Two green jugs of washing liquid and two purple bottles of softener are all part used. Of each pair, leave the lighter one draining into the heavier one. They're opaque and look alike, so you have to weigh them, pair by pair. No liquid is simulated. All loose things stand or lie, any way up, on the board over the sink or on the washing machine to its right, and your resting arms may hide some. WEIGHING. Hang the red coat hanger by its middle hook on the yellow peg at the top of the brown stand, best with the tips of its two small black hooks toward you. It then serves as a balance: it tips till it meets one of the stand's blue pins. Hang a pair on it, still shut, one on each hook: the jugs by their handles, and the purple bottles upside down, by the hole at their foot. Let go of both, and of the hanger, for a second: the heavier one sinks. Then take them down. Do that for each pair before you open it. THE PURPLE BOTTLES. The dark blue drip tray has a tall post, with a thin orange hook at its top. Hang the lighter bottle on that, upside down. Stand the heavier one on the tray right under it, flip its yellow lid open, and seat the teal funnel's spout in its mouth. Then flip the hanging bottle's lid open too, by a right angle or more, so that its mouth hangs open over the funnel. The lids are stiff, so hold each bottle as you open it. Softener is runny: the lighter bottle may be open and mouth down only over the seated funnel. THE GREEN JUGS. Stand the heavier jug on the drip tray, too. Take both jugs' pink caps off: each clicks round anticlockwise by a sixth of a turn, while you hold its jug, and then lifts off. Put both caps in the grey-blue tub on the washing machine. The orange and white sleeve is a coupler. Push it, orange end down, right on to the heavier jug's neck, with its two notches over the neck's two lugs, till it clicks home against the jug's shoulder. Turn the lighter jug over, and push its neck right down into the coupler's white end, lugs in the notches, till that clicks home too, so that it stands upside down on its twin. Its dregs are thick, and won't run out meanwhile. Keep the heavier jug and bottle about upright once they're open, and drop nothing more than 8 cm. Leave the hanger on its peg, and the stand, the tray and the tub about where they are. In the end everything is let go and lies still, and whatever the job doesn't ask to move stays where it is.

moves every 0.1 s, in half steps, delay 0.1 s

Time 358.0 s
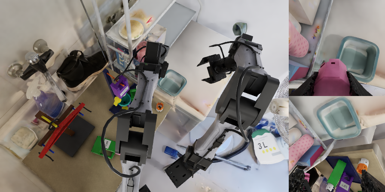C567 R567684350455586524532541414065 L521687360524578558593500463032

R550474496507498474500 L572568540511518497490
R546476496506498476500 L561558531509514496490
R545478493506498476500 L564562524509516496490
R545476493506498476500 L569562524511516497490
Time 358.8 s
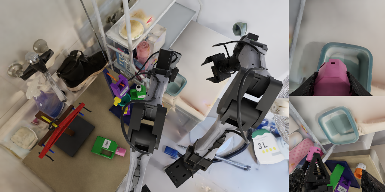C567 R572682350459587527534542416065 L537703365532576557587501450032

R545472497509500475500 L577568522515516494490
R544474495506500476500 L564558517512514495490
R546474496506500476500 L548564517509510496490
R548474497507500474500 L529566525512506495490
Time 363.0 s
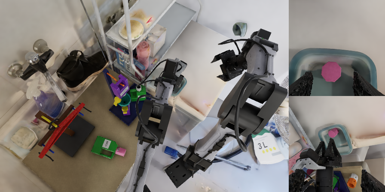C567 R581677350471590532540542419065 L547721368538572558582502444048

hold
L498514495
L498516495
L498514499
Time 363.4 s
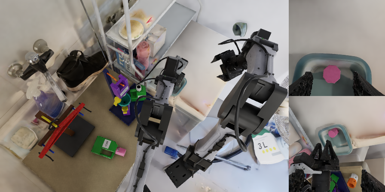C567 R581677350471590532540542419065 L548718368538572558583502444048

L498512499
L498510499
L498510499
L498510499
L498510499
L500510500
L500510500
L500508500
L500508500
L500508500
L500508500
L500508500
L488500473497506505500
L477492446492514510500
L466478429488518514500
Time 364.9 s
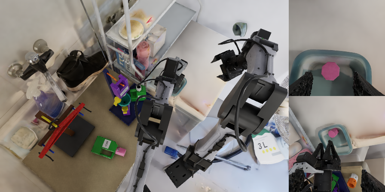C567 R581677350471590532540542419065 L546725362537577552582499443048

L466422442499518511506
L467378457507518508506
L463376464508516507500
L458396456505514507500
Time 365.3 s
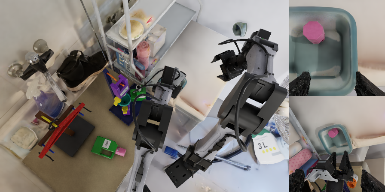C567 R581677350471590532540542419065 L543720350537581545577500436053

L452426437500514509500
L455444429495514509500
L454440431496514507506
L451430436500514504506
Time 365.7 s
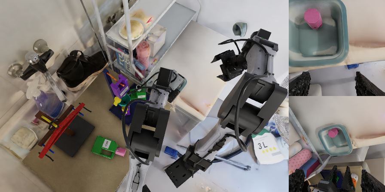C567 R581677350471590532540542419065 L537715339537584540573500432056

L451426439503512504500
L446428441504512502500
L444436440504510502500
L444446440502510501500
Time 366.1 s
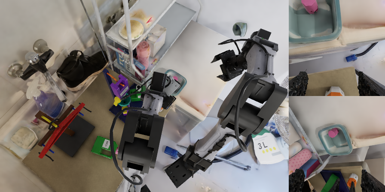C567 R581677350471590532540542419065 L530709329538585537571500429058

L446462441501510503500
L454472447501510503500
L461480451501508503500
L467480461501508503500
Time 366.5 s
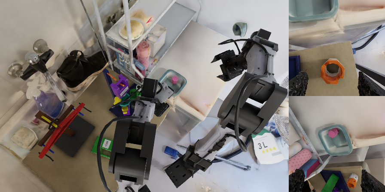C567 R581677350471590532540542419065 L522709320537587533569498428058

L472474473504506502500
L479468488507506499500
L489472499509506500500
L496476507508504502500
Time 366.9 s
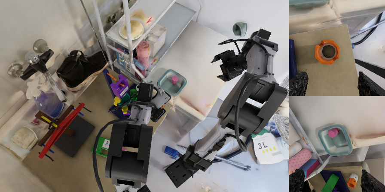C567 R581677350471590532540542419065 L520711316537587531568497427058

L500480512508504502500
L501484514508504502500
L499490518508502502500
L500494521507502504500
L501496519507502504500
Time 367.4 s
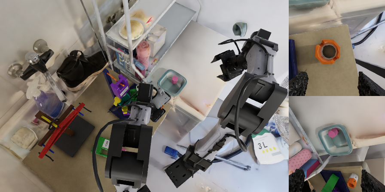C567 R581677350471590532540542419065 L520710316537587532568498427058

L500498516507502504500
L500494516507502504500
L498492515507502504500
L498494512504502505500
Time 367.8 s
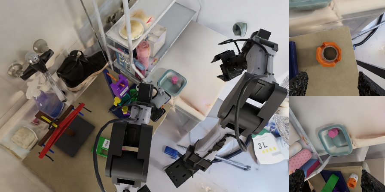C567 R581677350471590532540542419065 L520711317537587533568499427058

L498494512504502505500
L499494511
L499494511
L499496506
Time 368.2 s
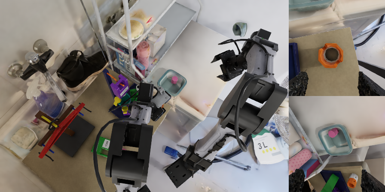C567 R581677350471590532540542419065 L520711318537587534568500426058

L500498504
hold
hold
hold
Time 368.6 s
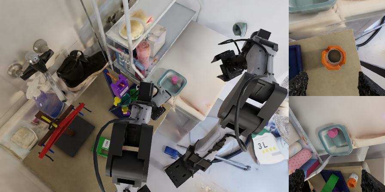C567 R581677350471590532540542419065 L520710319536587535567502426058

hold
L506514510501500498500
R502500501 L513526523504500500500
L518540526
L522546526503500499500
L519536524
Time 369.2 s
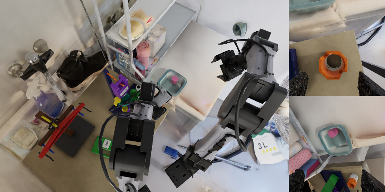C567 R581677350471590532540542419065 L522717320536587533566502425058

L515528522
L507512516
L504500514
L502494513
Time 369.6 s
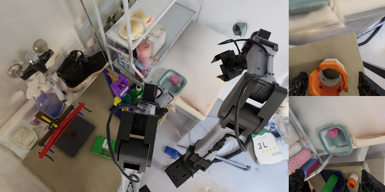C567 R581677350471590532540542419065 L524721322536587533565502424058

L500494512
L500496509501496498460
L500496509501496498460
L499498506501496498460
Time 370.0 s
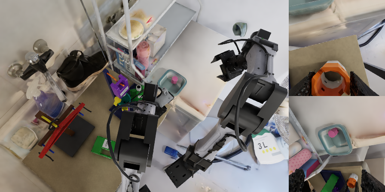C567 R581677350471590532540542419065 L524720323536587534565503424033

L499500502499496497468
L500502500498498499468
L498502499498498499468
L498508487493500501490
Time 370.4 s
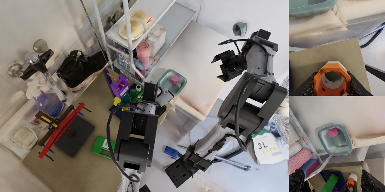C567 R581677350471590532540542419065 L524720323536587535566502425033

L495510477487500502490
L501482487492498498490
L504452497496496495490
L508428507502494492490
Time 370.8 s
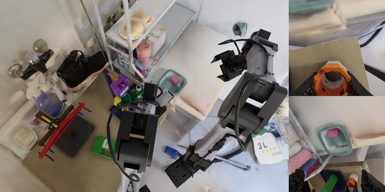C567 R581677350471590532540542419065 L524721323536587533567501426033

L508410507505488482490
L509394505508480473490
R491498495498500504500 L506400489504474463490
R484500487495500509500 L504418472501472457490
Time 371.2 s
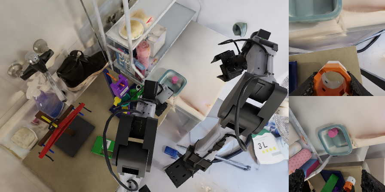C567 R581677350471590532540542419065 L525711324540583539573497432033

R465504469486502517500 L498434467498470453490
R445508451477502529500 L494436469500468450490
R428514433468502537500 L496432470503470449490
R415518421461502542500 L499428472506472448490
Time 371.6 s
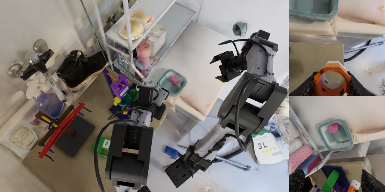C567 R577677348465589529537542417065 L524708317548577542582479447033

R410524411456502547500 L498430471506474448490
R404524408452502549500 L495434468504476447490
R399522406452502549505 L492438461502476446490
R396518406452502549505 L490438456502478446490
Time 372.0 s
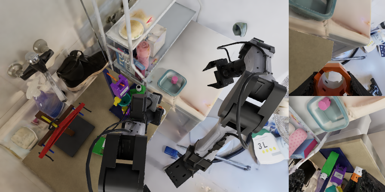C567 R569680340450585517530535411066 L522705311555569547583461459033

R395514408451500551500 L489438453501480448490
R398508412451500551500 L488436455501480448490
R400506413451500551500 L486436456501482448490
R402500412451500551500 L486438456498482449490
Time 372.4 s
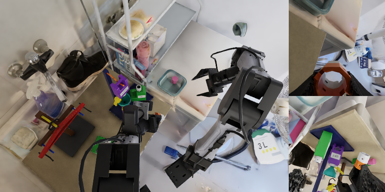C567 R556684329432573501523523405070 L518702302563557553575438477033

R405498411452502549500 L485440457498484449490
R407494412452502549500 L484440459496486450490
R406492409452500549500 L484444464495488451490
R408490410452500549500 L482446467495488451490
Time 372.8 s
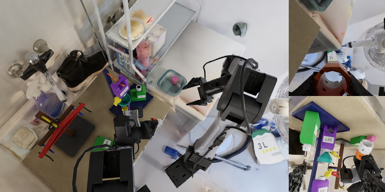C567 R546687320420560491519511402070 L515699296567548556563423490033

R409488409450500550500 L482452470494488453490
R410482411450502550500 L481456471491490454490
R409478416450502550500 L479462477488490455490
R410474423449502547500 L478470479486492456490
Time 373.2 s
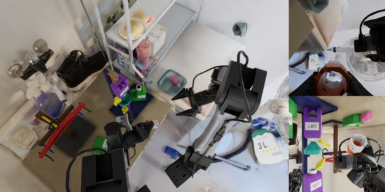C567 R532690308409537480519495402070 L509694294570535562543410503033

R412474431446502543500 L478478479483492456490
R419474439447504539500 L481482480482494458490
R439472453454506529500 L490482481487496465490
R449470465465506517500 L491482484490498469490
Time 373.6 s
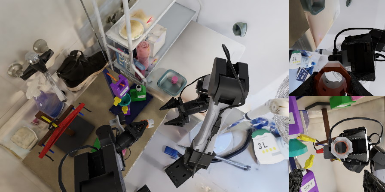C567 R522692300405518474522482404070 L505693293571529564526405514033

R454468475475504509500 L491480484490500472490
R454472475478502506500 L488482484490500472490
R460478478480502503500 L489482487493500476490
R473480483484502500500 L495484488496502482490
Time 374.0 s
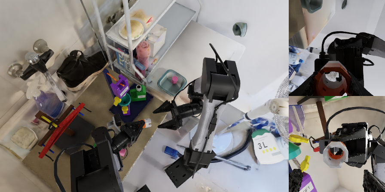C567 R514691297404512474523477405070 L502692293572523565511403523033

R484480487484502500500 L494484490497502485490
R491478488487502499500 L490484492499500486490
R492476486487502499500 L485486494497500485490
R493476484487500499500 L484488496497500485490
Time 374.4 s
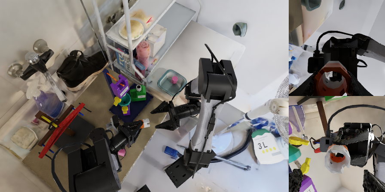C567 R513692297404512475522476405070 L500692293573521566503404527033

R494474483486500501500 L484486496497500485490
R495478488488500500500 L489486496500500488490
R497482489488500500500 L494486494502502492490
R498484495490500501500 L498486495505504496490
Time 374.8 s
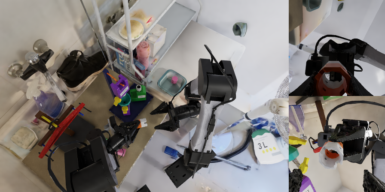C567 R512690296404512475522474406070 L498692293572519567497405531033

R500488496493500501500 L501486494505504498490
R499494497 L501488494507504499490
L499488493507504499490
L499490493505504498490
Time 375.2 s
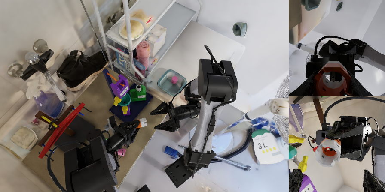C567 R512689295404510475522471407070 L498691293573518566496405530033

L501494494
L502496496
L504498497
L501498498
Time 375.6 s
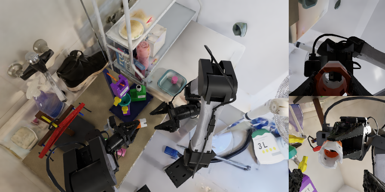C567 R512689295404510475522471407070 L498690293574516565496404529033

hold
hold
R482506504499500497500
R467510507497502496500
R468512508
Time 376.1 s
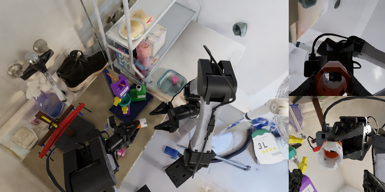C567 R510688295404510473523468408070 L498690292574516565496404529033

R470516509504504497500
R475516509507506499500
R473516503509504500500
R477514505509502500500
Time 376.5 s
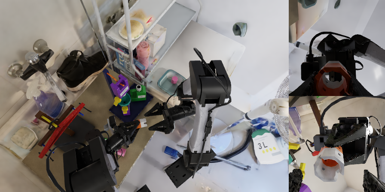C567 R505689293405511472523466409070 L498690292574516565496404528033

R484514509509504500500
R486512508511504501500
R485510506511502501500
R484510505511502501500
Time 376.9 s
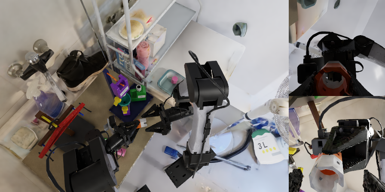C567 R503689292405511472523465409070 L498690293574516565496404528033

R485510506511502501500
R491510509510502503500
R495510513510502503500
R497510514510504503500
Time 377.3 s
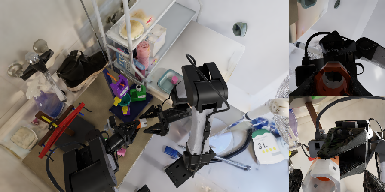C567 R501689291405512471523465409070 L498690292574516565496404528033

R497510514510504503500
R497510514511502504460
R498510512511502504460
R499508511510502503460
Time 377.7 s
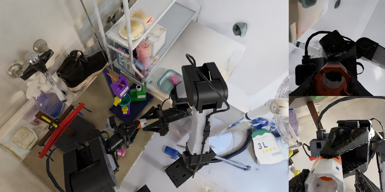C567 R501690293405512472522467408033 L498690292575516565496404528033

R500508504506500501467 L497504505
R500508504506500501468 L498504504
R501508503506500501468 L498504504
R501508503 L498504504
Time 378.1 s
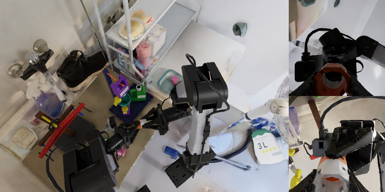C567 R501690293405512472523467408032 L498690292575516565496404528033

R501506503 L498502504
R501506503 L498502504
R501506503
R501504503
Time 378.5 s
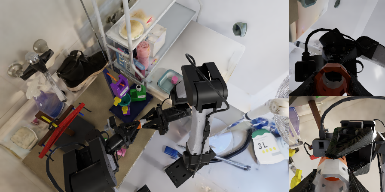C567 R501690293404511473522468408032 L498690292574516565496404528033

R501504503
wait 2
L499500502500500500527
L499500502500500500527
L509502491500506500524
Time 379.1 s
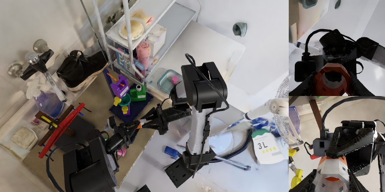C567 R501691294404512473523474406032 L498690292573517566496404529058

R501496494490500497490 L518504480501514498500
R504498484482496490490 L492502466501510498500
R506504476480492487490 L464494453502504501500
R506504476480492487490 L460488457
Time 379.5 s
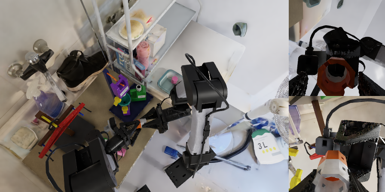C567 R501692294405513473523474406032 L497692290573519565497405531058

R509498500495488481490 L461482467512502511500
R512492525507484474490 L467486473514502519500
R515484543520480468490 L480484482519502529500
R516474545527478464490 L488480493524500536500
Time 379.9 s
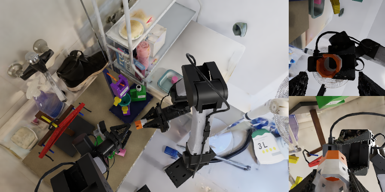C567 R502693295408521467527475407032 L488690288568522570504404527058

R517474535524478461490 L499478513525500541500
R519476524520480459490 L502478526526500544500
R517474519520482456490 L507472536529500546500
R515470515520482456490 L505466544532498550500
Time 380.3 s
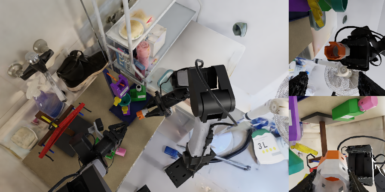C567 R504691305417543465534491407032 L486687290562528574523404517058

R514468519522484455490 L510460544536498547500
R514468524524484456490 L514458542535496544500
R516468529524486456490 L518458533533498539500
R515468531527486455490 L520458527530498533500
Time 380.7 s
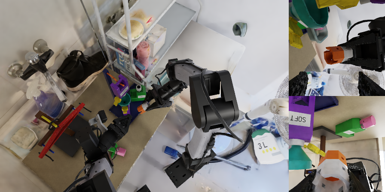C567 R504688312432566467544501410032 L488682297554530578544410504058

R516468534529488456490 L520458522527498529500
R517468532530488455490 L522462519527498526500
R517466532531490456490 L522464514524498522500
R518464530533490457490 L520466513523498520500
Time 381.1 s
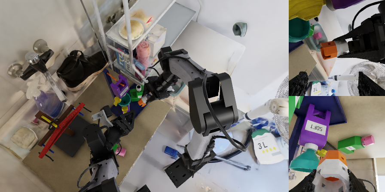C567 R505686319449582475553507416032 L491678301550529582554416497058

R517458528536490456490 L517466511523498520500
R518454526538492457490 L516466509523500517500
R516450525539492458490 L515468506523500517500
R516448525539492458490 L516468504521500516500
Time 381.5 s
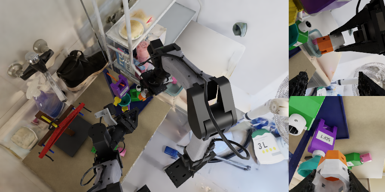C567 R504683323464592484561511421032 L493675303548527584558419493058

R514446528540492456490 L517470502521500516500
R512446532540492456490 L515470502521500516500
R505450541538490457490 L516474500519502515500
R497456546534488459490 L517476498518504512500
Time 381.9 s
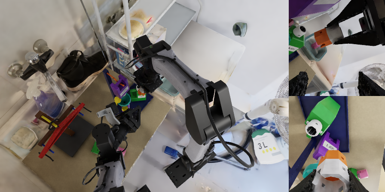C567 R503678327482598499570512430032 L495673303546525585562422490058

R483476559527488460490 L513478498515504510500
R481502560519488462490 L509482496513504509500
R487512548511492467490 L506482497513504509500
R504522525507496474490 L506484497511504509500
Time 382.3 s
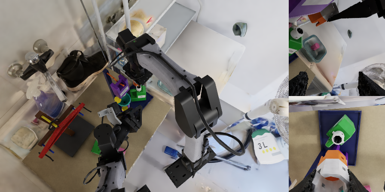C567 R496675336496599511577510437032 L496672303545524586563423488058

R514524512503500481490 L509484496511504509500
R515526506503500486490 L508484498511504506500
R514532503502500488490 L506488497511502506500
R511532504502500488490 L504492497507502504500
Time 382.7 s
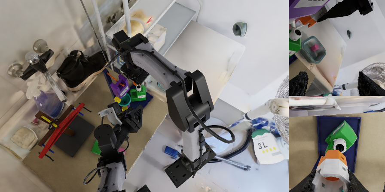C567 R497680338503599510578504438032 L497671303546522586565425485058

R508530507503500490490 L504496497
R506526510505500491490 L502496501
R505524507504500493490
R506522506504500493490
